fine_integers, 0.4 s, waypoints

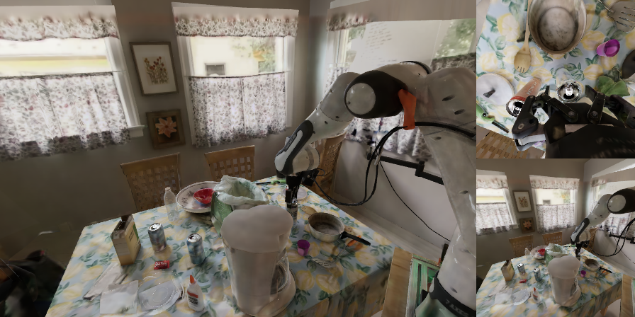R 550 -242 136, 1 0 -100, -19 98 0, 88. Camera 158 552 722, 63 -68 -36, -75 -66 -7
55019,-24223,13649,-2977,31187,-16,8771

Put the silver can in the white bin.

55095,-24218,13487,-2976,31203,-9,8468
